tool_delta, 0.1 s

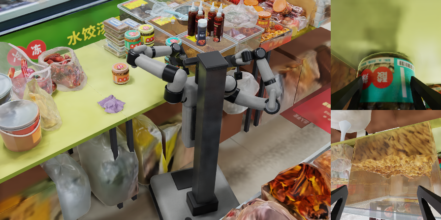R 367 1365 2147, -23 65 73, -96 0 -29, 89. L 67 1461 2261, -21 86 47, -91 0 -41, 62. Base. Camera 1515, 0 62 78, 100 0 0

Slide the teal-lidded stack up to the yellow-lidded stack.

R500500500500500500499 L479509514498501497501 B500500500
